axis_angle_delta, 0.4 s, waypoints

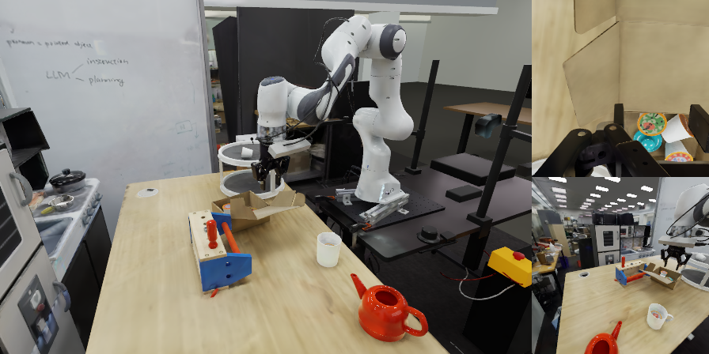R 540 102 188, -1 -6 -100, 98 21 -3, 59. Camera 904 944 610, -35 -85 -39, -92 38 0

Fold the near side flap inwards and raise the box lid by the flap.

position: -6.0 -0.9 -5.0; rotation: -0.74 -0.54 -0.39 3.5; gripper: 6.0
